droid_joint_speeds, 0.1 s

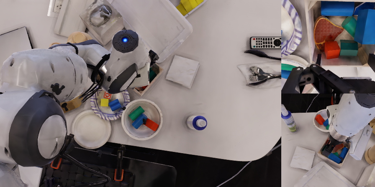R joints 22 50 -28 -123 31 160 90, 495 -142 78, -10 -17 -98, 87 -49 0, 84. Camera 338 -153 1177, 8 1 -100, 17 -98 0

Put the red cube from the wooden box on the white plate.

[-0.04, 0.07, 0.03, 0.07, 0.02, 0.01, 0.00, 0.04]
